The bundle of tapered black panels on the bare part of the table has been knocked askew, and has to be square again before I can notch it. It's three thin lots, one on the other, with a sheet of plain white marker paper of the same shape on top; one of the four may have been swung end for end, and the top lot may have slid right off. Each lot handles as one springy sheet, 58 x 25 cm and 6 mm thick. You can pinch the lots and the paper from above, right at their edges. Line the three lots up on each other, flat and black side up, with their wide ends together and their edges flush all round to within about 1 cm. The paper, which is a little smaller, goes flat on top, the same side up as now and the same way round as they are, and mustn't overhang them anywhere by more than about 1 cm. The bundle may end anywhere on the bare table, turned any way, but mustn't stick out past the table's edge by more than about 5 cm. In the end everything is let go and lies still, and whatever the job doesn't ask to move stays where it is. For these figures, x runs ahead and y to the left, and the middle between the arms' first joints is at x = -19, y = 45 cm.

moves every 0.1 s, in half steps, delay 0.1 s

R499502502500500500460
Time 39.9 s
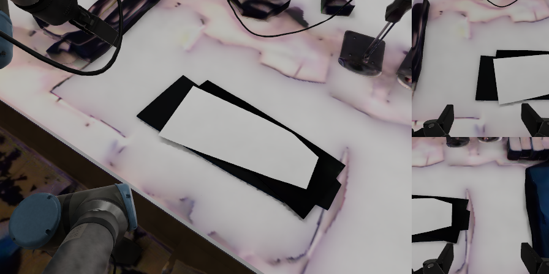C562 R607599265527586544585500447088 L449602363525587542585502447087

R497502505500498500460
R489512521500492500460
R482520536497488501460
R463538567496478503469
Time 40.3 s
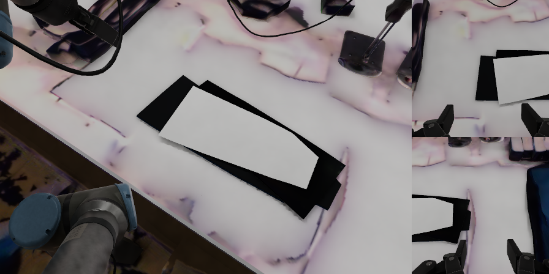C562 R606600267526586545586500450052 L449602363525587542585502447087

R451546587495470502479
R433566621494458503489
R424574639492452503500
R414588658492446503500
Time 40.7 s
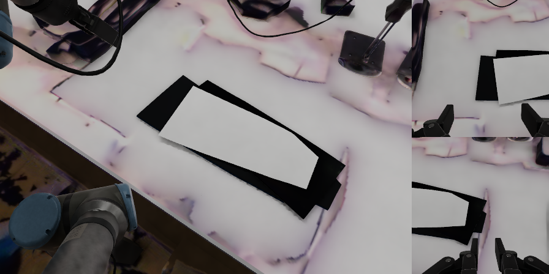C562 R597609285515587546595500468026 L449602363525587542585502447087

R409590663490444502500
R407594668491442500500
R407590668491442500500
R406590670492442498500
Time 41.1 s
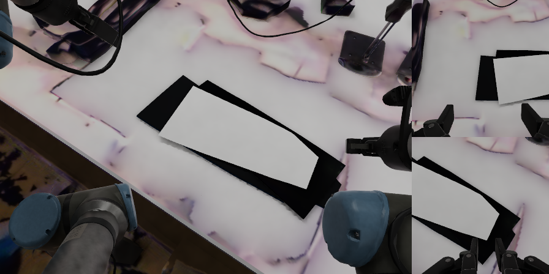C562 R581626314499590543600500504026 L449602363525587542585502447087

R407590668489442499500
R406592670490442497500
R407590668492442498500
R407590668493442496500
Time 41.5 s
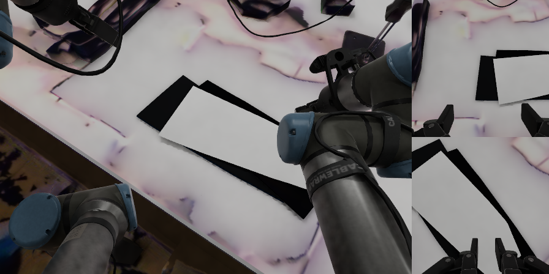C562 R564642345485593535592500539026 L449602363525587542585502447087

R408590666493442496500
R414586654494446495500
R422582642494450495500
R436564615496460495500
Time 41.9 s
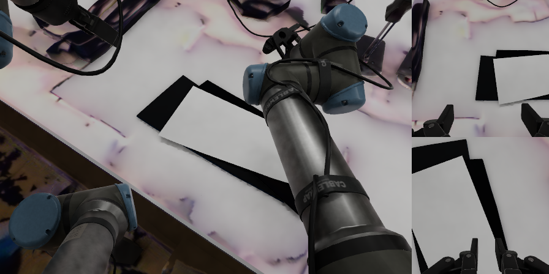C562 R548658375477594524572500569026 L449602363525587542585502447087

R446554596496466495500
R464536560497478496500
R475526544498484499500
R490512520498494499500
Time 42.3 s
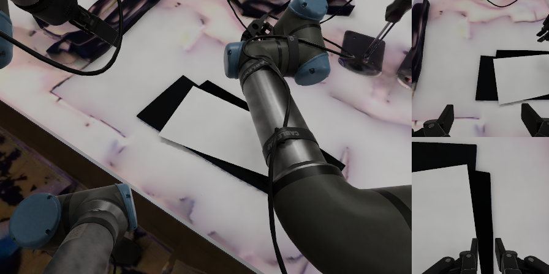C562 R539667391476596517557500582026 L449602363525587542585502447087

R493506510
hold
hold
hold
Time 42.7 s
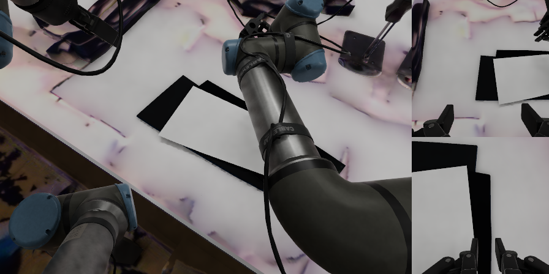C562 R538668393476596516556500583026 L449602363525587542585502447087

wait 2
R501510503499500497500
R501516503497500496500
R504548505491500486500
R506572505486500479500
R507600508482500473500
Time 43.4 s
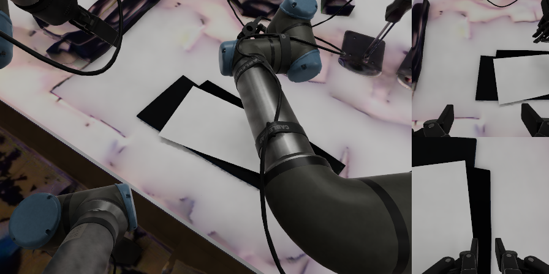C562 R538674393481597513556500583026 L449602363525587542585502447087

R509604509483500476500
R508598506484500478500
R506588505488500480500
R503566504493500487500
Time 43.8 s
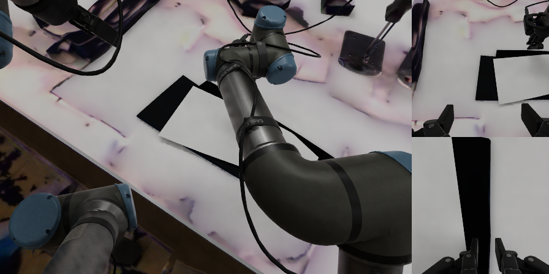C562 R540692394496600503556500583026 L449602363525587542585502447087

R501552503497500494500
R501526503
R501518498
R500506500500500500474
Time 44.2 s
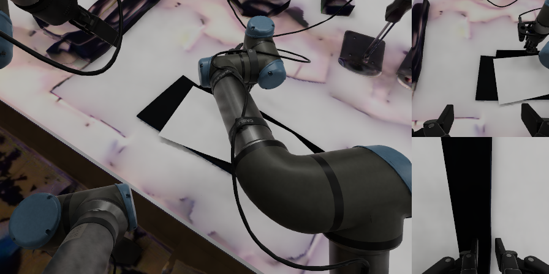C562 R540700395500600500556500583026 L449602363525587542585502447087

R500504500500500500474
R500500500500500500475
R500498500500500500489
R500498500500500500491
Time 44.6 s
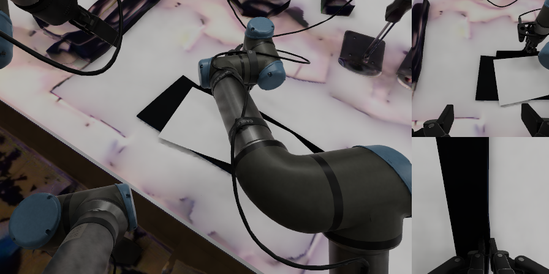C562 R540701395500600500556500583009 L449602363525587542585502447087

R500498500500500500491
R500490500500500500491
R500480500
R502470501
R501466503
R508476502502508501491
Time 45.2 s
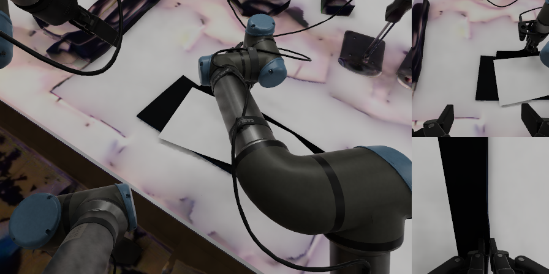C562 R540698394500600500556500583009 L449602363525587542585502447087

R513488500502512501491
R528496499500524500491
R536498496500532500491
R553498489500548500491
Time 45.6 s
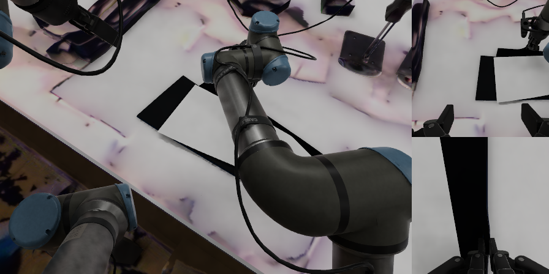C562 R543696394500600500564500577009 L449602363525587542585502447087

R564500481500556500491
R578496466500568500491
R584496455500576500491
R588498435502586501491
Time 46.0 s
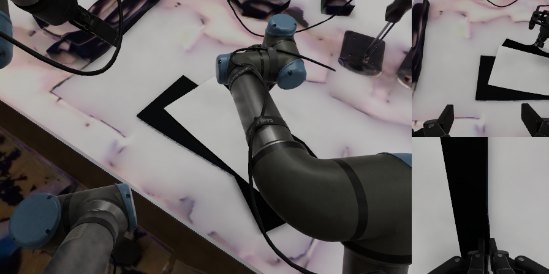C562 R555696390500600500587500549009 L449602363525587542585502447087

R587498423502588501491
R580498402502590501491
R574496392500590500491
R559496377500590500491
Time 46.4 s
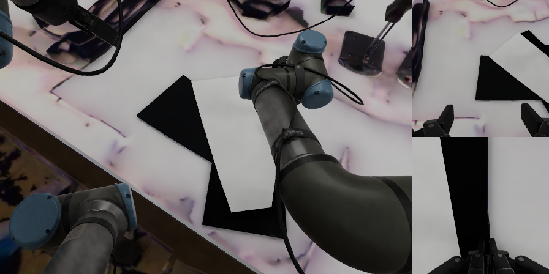C562 R570696375500600500600500495009 L449602363525587542585502447087

R551498371500590500491
R531498361502590501491
R520498357502590501491
R499496353500590500491
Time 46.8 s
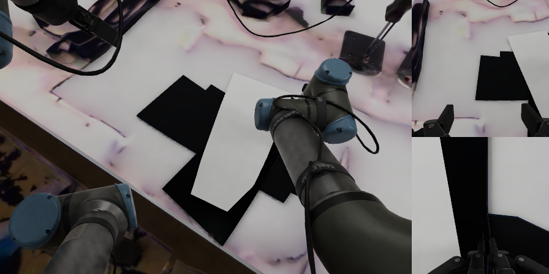C562 R578696351500600500581500441009 L449602363525587542585502447087

R488498352500590500491
R467498355500590500491
R453498356502590501491
R437498369500588500491
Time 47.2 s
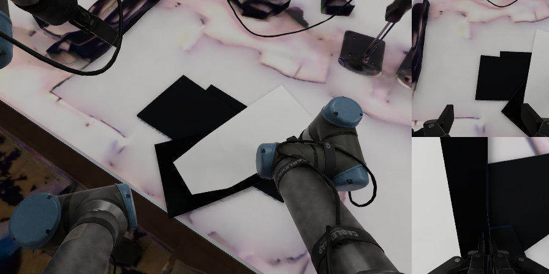C562 R574696324500600500536500407009 L449602363525587542585502447087

R431498377500584500491
R426498399500576500491
R428498413502568501491
R436500436500554500491
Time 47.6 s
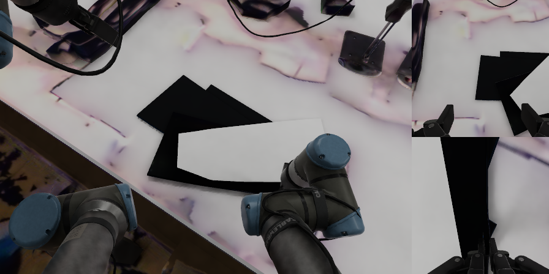C562 R562696303500600500484500401009 L449602363525587542585502447087

R445500449500546500491
R460500468500530500491
R472500476500524500491
R486500488500512500491
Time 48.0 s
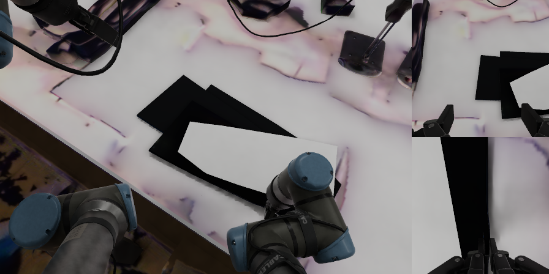C562 R552696294500600500459500409009 L449602363525587542585502447087

R492500494500508500491
R497500496
hold
hold
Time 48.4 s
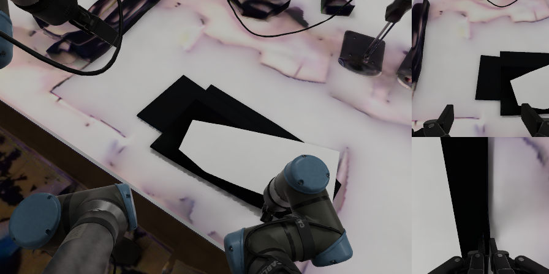C562 R551696293500600500454500411009 L449602363525587542585502447087

hold
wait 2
L504504502500498500460
L508506502500496500460
L532528508497484501460
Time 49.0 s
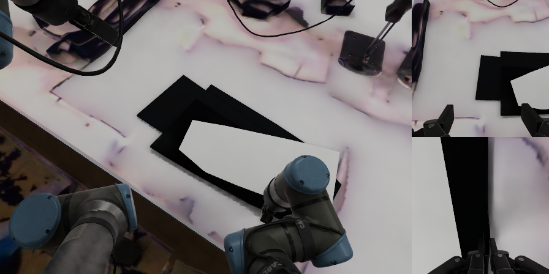C562 R551696293500600500454500411009 L449602363524587542585502447080

L552546513495472502460
L591578524492454503470
L611596530492442503479
L636616534490430502490
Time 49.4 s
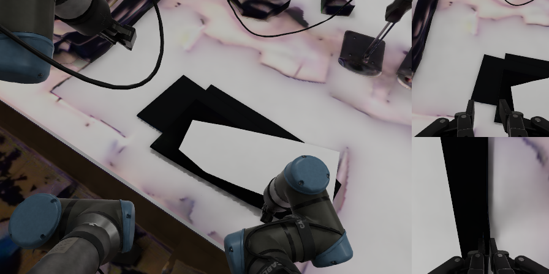C562 R551696293500600500454500411009 L460611366514589543594501466032

L640622534488426501500
L646626535487424500500
L647624538488424498500
L647624538488424496500
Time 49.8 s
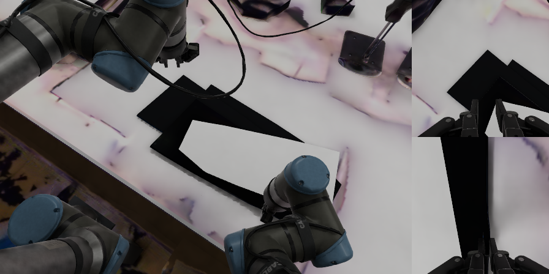C562 R551696293500600500454500411009 L485634372494592538599501512026

L645624537489424494500
L640620534489428494500
L636616532492430494500
L612594527494442495500
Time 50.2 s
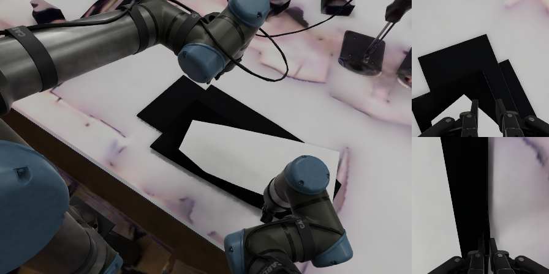C562 R551696293500600500454500411009 L512656379482595526583501556026

L591578520496454495500
L553544511497474496500
L531526505497484496500
L511508501
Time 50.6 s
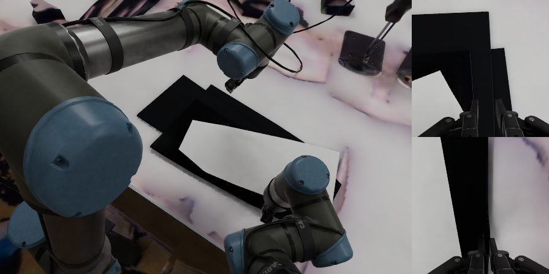C562 R551696293500600500454500411009 L526668383479596518565500576026

L506504501
hold
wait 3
L502508501498500499500
L501516503497500496500
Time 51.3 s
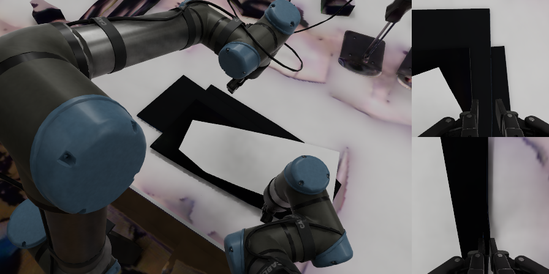C562 R551696293500600500454500411009 L527669383479596517563500577026

L503548506490500488500
L503576506485500481500
L505602507480500478500
L506606505481502476500
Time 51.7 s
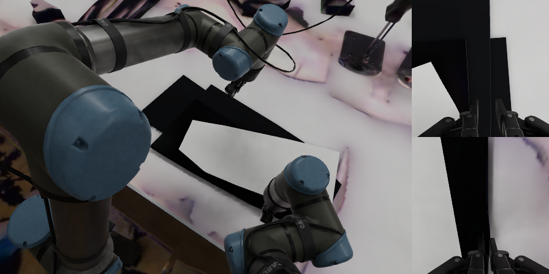C562 R551696293500600500454500411009 L528678384487599511563500577026

L506602505483502480500
L504592505486500484500
L503568504493500492500
L499552502
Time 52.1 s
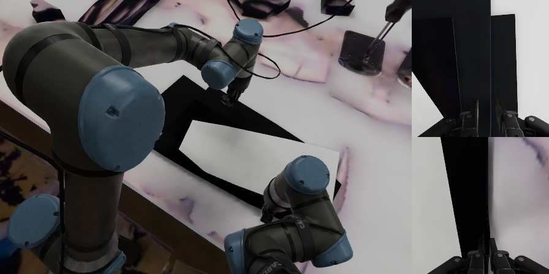C562 R551696293500600500454500411009 L530696385499600501564500577026

L500530500
L498518499
L498506499500500500474
L498504499500500500474
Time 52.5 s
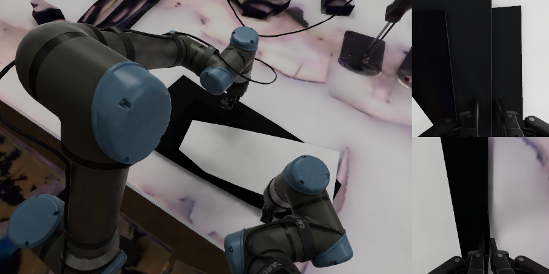C562 R551696293500600500454500411009 L530701385500600500564500577026

L500502500500500500474
L500502500500500500489
L500500500500500500492
L500500500500500500492
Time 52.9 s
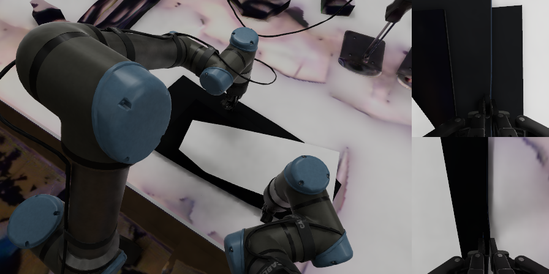C562 R551696293500600500454500411009 L529702385500600500564500577009

L500492500500500500492
L500482500
L505472498
L513468497
L540478492500498500492
L562488485500496500492
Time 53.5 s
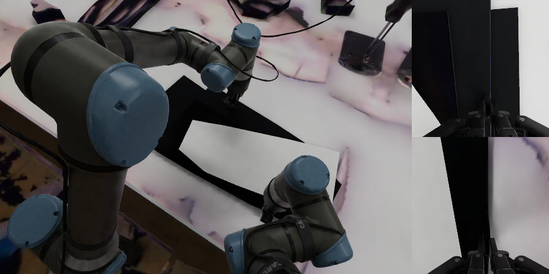C562 R551696293500600500454500411009 L531698385500600500564500577009

L584496481
L588500478500496500492
L592500478500494500492
L590500479500494500492
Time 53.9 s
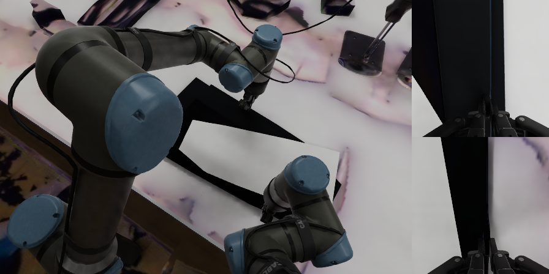C562 R551696293500600500454500411009 L545697381500600500561500579009

L575502480
L562508485500498500492
L535516489
L518522496
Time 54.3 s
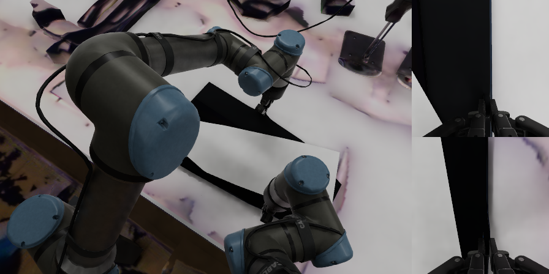C562 R551696293500600500454500411009 L558698378500600500559500580009

L504520497
L501516498
L501508498
L501504498
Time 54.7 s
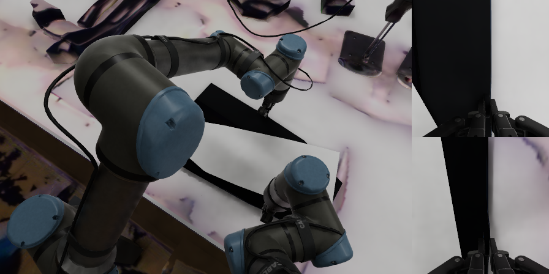C562 R551696293500600500454500411009 L559700378500600500559500581009

hold
hold
hold
L501500498500500500516
L501500498500500500516
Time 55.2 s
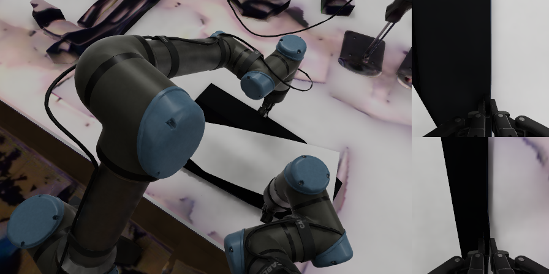C562 R551696293500600500454500411009 L559701378500600500559500581009

L498490499500500500516
L498480499500500500507
R503498506 L481444502
R508496511 L465414507
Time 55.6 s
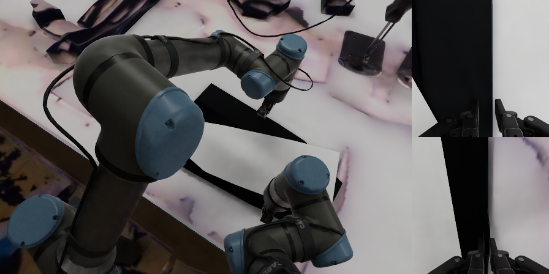C562 R551696293500600500454500411009 L559699378499600500559501581025

R524496533500498500491 L431382512
R538498549 L412374513
R549500566 L399364513
R551500567500498500491 L399364513
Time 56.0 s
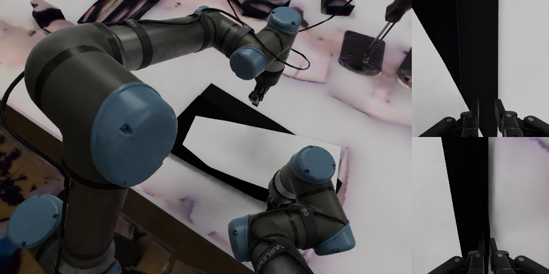C562 R555695299500600500455500411009 L547679379500600500559500581025

R551502567 L396366514
R548502563500496500491 L398368515
R535508545 L418394511
R523512530 L437416508
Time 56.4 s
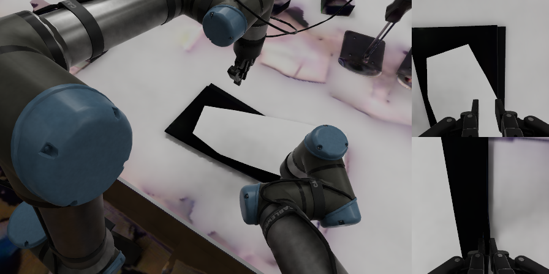C562 R564695311500600500457500410009 L529655382500600500559501581025

R510520512 L466456505
R505520507 L482476504
R502518501 L496494503
R501514498 L497496501
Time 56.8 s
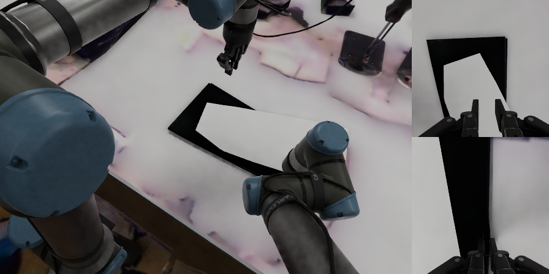C562 R566698314500600500457500410009 L523648382500600500559500581025

R501508498 L499496502
R501504498 L499496502
hold
hold
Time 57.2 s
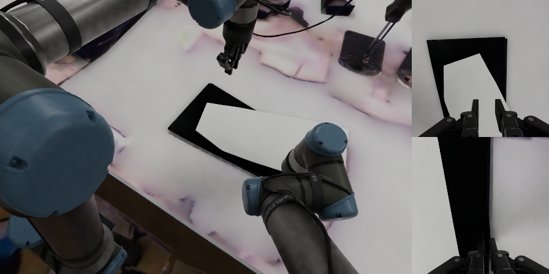C562 R566699314500600500457500410009 L523647382500600500559500581025

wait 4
L487494504
R501500498500504500491 L475486510
L450474519
R499500497500506500491 L435468525
R500498500500504500515 L434468527
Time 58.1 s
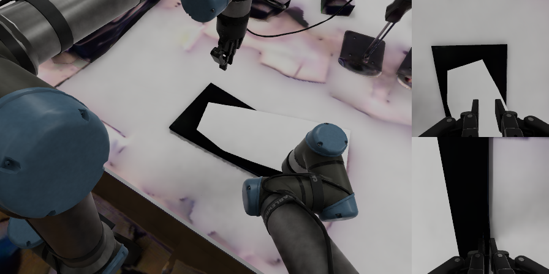C562 R566699313500600500456500410009 L517644385500600500559500581025

R500498500500504500515 L447476520
R500490500500500500515 L472486510
R499480502500500500507 L488494505
R503468508500498500500
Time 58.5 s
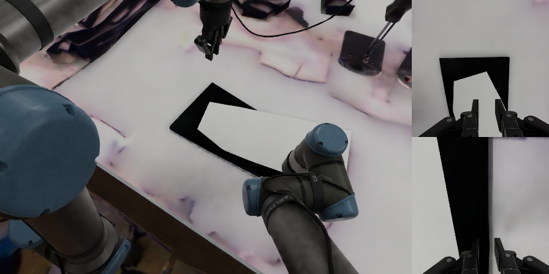C562 R566699313500600500455500411024 L509639388500600500559500581025

R503462515500496500500
R510474532500490500500
R514490543500486500500
R519514550500484500500
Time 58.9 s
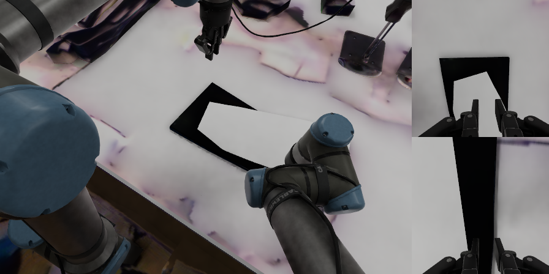C562 R567693317500600499459500409024 L509639388500600500559500581025

R516528547500484500500
R512532533500490500500
R505528521
R501518507
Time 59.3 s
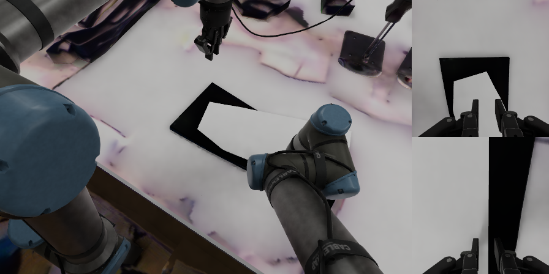C562 R570698324500600499467499406024 L509639388500600500559500581025

R500512504
R500504500502500501476
R500502500500500500476
R501500498500500500476
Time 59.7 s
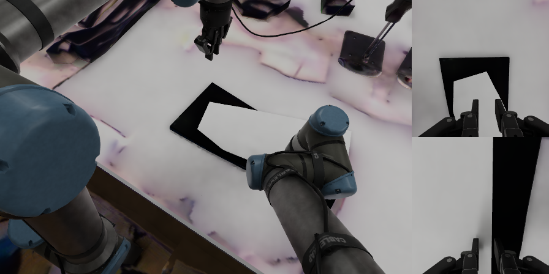C562 R570700325500600500467500406016 L509640388500600500559500581025

R500498500500500500491
R500500500500500500492
R500500500500500500492
hold
